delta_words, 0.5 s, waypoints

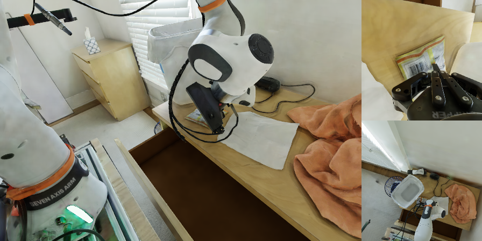R 32 398 549, -34 79 52, -42 -62 67, 0. Camera 423, -9 61 79, 99 15 0

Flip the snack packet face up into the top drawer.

R left 74 down 9 near 60 tipnear 2 ccw 1 tipright 2 open 1
